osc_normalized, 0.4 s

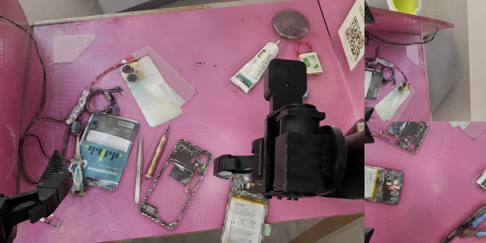R 343 -115 111, 19 0 -98, -19 -98 -3, 108. L 377 232 259, 80 -13 -58, -17 -99 -1, 108. Camera 154 41 773, 42 -5 -91, -13 -99 0

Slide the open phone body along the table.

[-0.221, 0.104, -0.130, 0.034, 0.184, -0.191, -1.00, 0.000, 0.000, 0.000, 0.000, 0.000, 0.000, -1.00]
